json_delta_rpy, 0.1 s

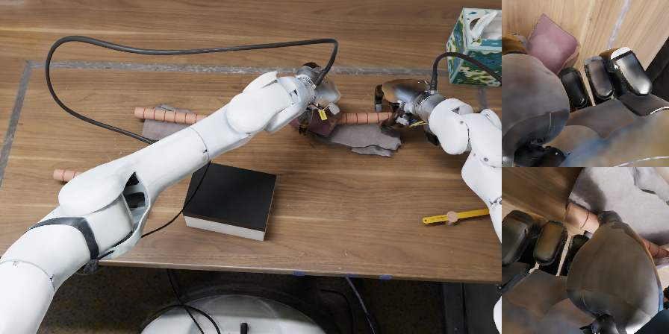R 661 -296 35, 1 21 -98, -100 1 -1, 19, tips -18 -152 238, -19 -179 239, -3 -143 149, 20 -139 146, 38 -145 136. L 647 -146 51, 10 15 -98, 86 -51 1, 73, tips -28 122 243, -30 209 243, -4 148 149, 15 150 144, 34 154 132. Camera -6 -53 1114, 44 2 -90, 5 -100 0

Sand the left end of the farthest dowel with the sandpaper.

{"right": {"grip": 0.09}, "left": {"position": {"x": 5.5, "y": 8.0, "z": -2.7}, "rotation": {"roll": -0.3, "pitch": 0.0, "yaw": -0.3}, "grip": 0.63}}
